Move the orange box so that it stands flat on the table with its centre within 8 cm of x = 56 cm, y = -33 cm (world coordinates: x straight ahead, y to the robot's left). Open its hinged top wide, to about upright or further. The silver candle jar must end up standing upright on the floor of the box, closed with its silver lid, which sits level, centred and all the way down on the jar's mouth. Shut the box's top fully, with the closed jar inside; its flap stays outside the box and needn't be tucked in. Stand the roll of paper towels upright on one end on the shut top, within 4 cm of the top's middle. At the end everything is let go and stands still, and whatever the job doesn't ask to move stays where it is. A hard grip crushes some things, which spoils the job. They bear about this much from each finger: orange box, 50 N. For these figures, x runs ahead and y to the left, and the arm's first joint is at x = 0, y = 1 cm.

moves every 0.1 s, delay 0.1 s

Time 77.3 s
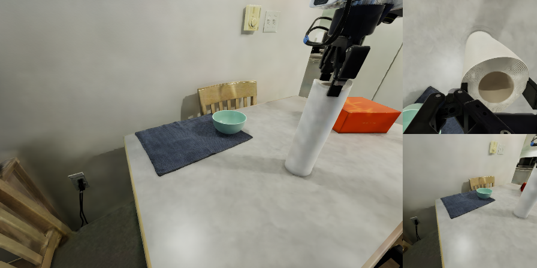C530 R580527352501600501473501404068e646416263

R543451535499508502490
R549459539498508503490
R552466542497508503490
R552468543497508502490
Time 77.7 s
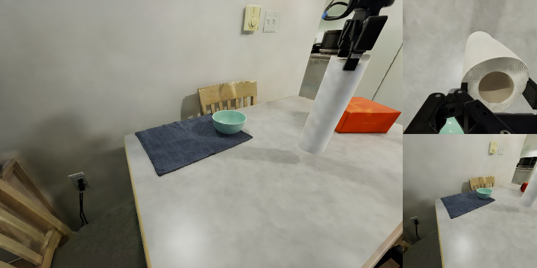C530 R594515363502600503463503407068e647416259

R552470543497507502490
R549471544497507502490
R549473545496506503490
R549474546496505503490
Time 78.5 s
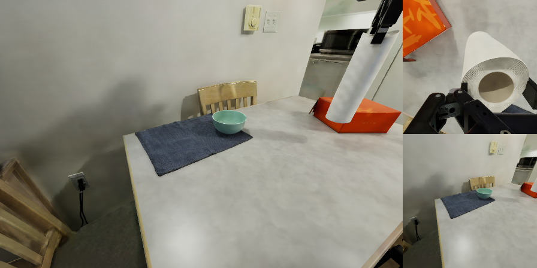C530 R630503390503600503445505417068e653415272

R551484551496503504490
R552486552496502504490
R553489552496501504490
R553491553496501504490
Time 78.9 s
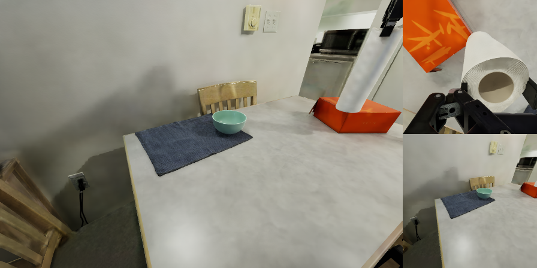C530 R648499404503600503439504421068e660417283

R554493553496501503490
R554495553496501503490
R554496554496501504490
R554496554497500504490e539536561
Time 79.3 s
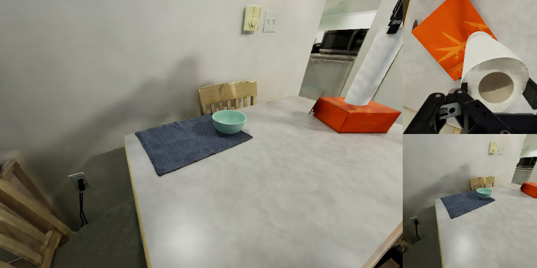C530 R666498417503600503436504423068e668421296

R537497541497499504490e530530547
R519498527497498504490
R503498514497497504490
R494497506497497503490
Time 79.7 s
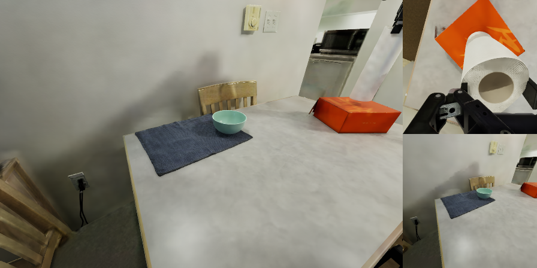C530 R679498428502600502434503425068e676426306

R493496502497497502490
R494497501497497502490
R496498502498497501490
R498501503
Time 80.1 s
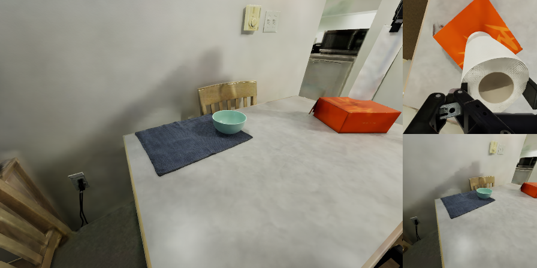C530 R678496429500600501435501424068e677428308

R499502502
R500502501
hold
hold
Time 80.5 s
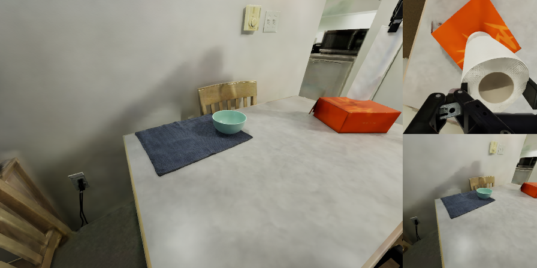C530 R677497429499600500436499423068e678429310

R501499499
R501499498
R501499498
R501499498
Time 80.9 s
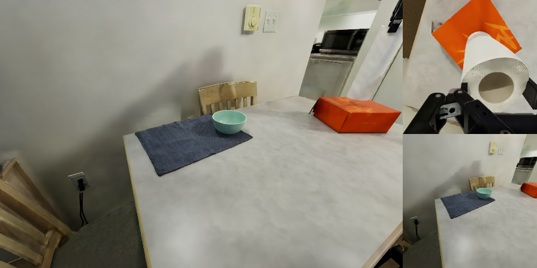C530 R677497430500600500436499423068e677429310

R501499498
R500499498
R500499498
R500499498
R500499498
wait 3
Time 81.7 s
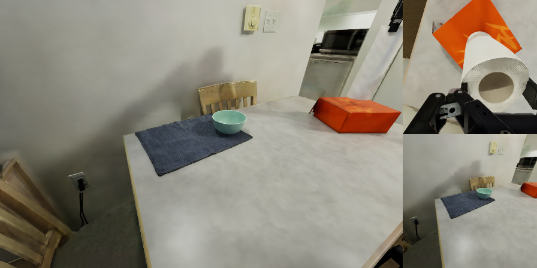C530 R678497430500600500436500423068e677429310

R500501498
R500501498
hold
hold
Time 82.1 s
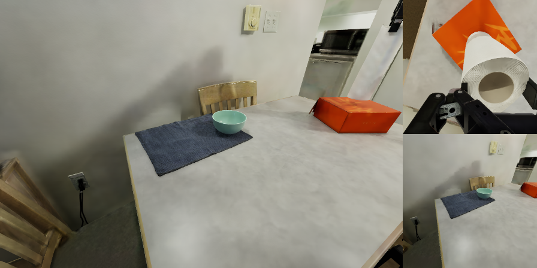C530 R678497429500600500436500423068e677429309

hold
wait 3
R500509501
R500517502
R500520502
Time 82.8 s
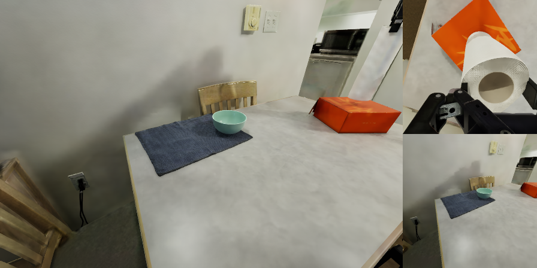C530 R678497429500600499436500423068e677429309

R500520503
R500518503
R500517504
R500512504
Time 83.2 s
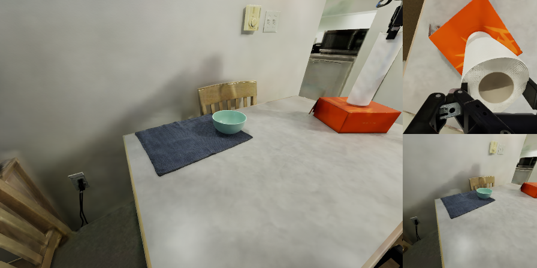C530 R678503428500600499436499423068e677429309

R500508504
R500504504
R500503504
R501503504
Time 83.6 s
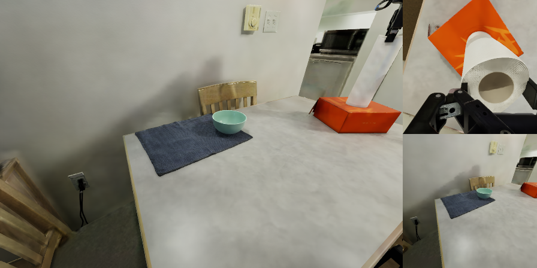C530 R678505428500600499436499423068e677429309

R501503504
R501503504
R501502504
R500502503
R500502503
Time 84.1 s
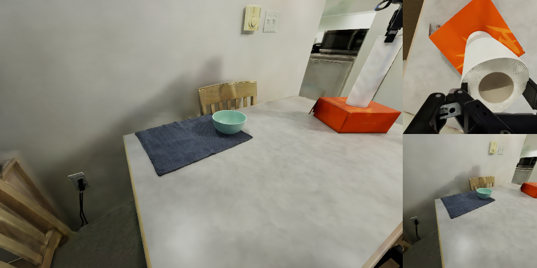C530 R678505429500600500436500423068e677429309

R499502502
R499502502
R499502501
R499502501
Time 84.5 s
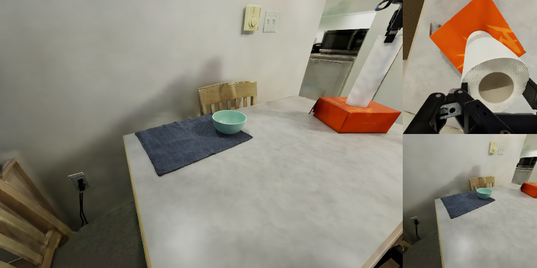C530 R678505429500600500436500423068e677429309

R499501501
hold
hold
hold
R500501501499501500521
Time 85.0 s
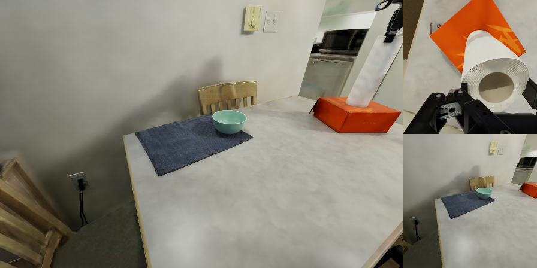C530 R678505429500600500436500423068e678429309

R500501501499501500521
R500500501499501500521
R500499501500500501513
R499481501
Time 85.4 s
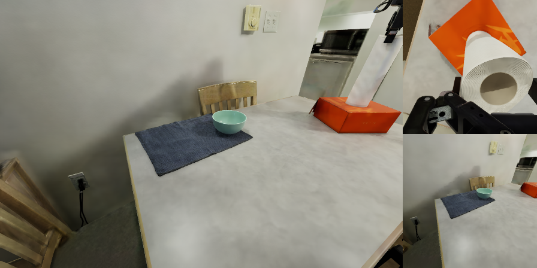C530 R678507429500600499436499423086e678429310

R499464500
R499451495
R498443490
R497436477
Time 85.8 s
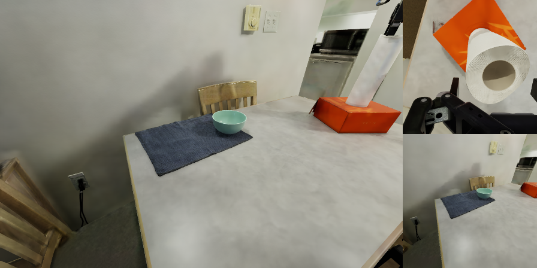C530 R678499430500600501435500424088e678429310

R496431465
R495448468
R495466474
R496484482
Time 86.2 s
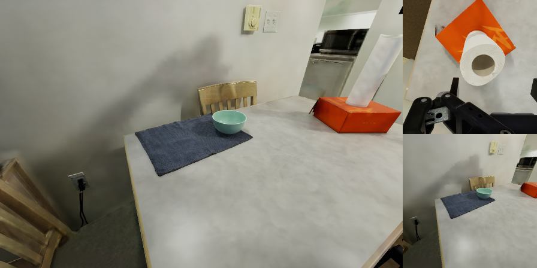C530 R678483426501600501434502424088e676426306

R496496488498498502500
R496499489498498502500
R496499490498498502500
R497499491
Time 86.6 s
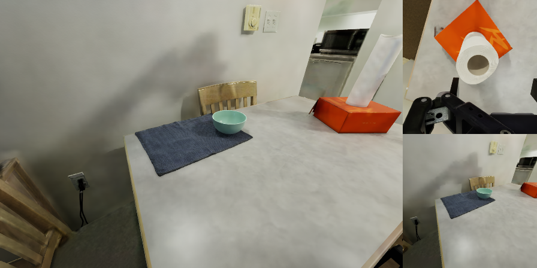C530 R678480424501600501435501424088e675425304

R499498493
R500498494
R501497496
R501498497
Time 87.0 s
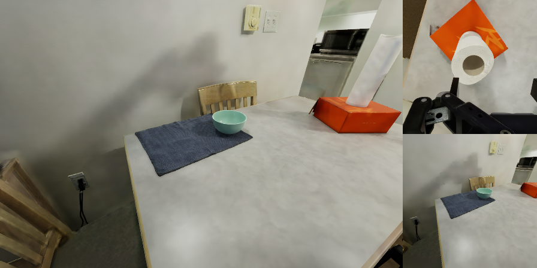C530 R677480422499600500436499423088e675425304

hold
hold
hold
hold
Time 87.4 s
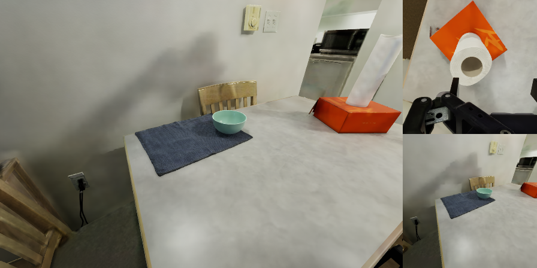C530 R677480421500600499436499423088e674424303

R499501502
R499500502
R499500502
R499500502
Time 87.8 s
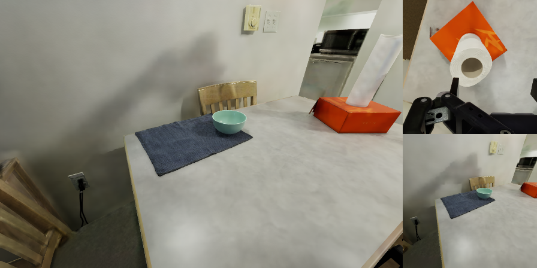C530 R677480421500600499436499423088e674424303

R499500502
R499500502
R499500502
R499500502
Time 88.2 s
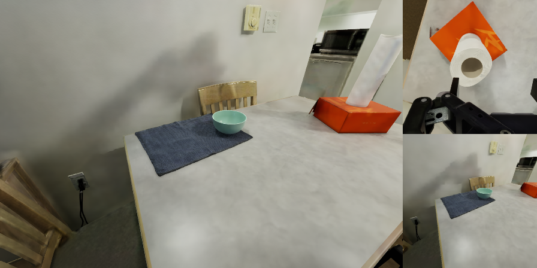C530 R677480421500600499436499423088e674424303

R499500502
R499500502
R499500502
R500500502
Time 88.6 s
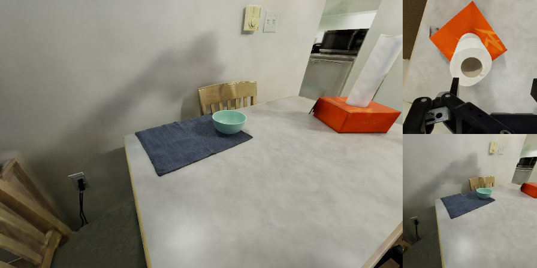C530 R677480421500600499436499423088e674424303

R500500502
done
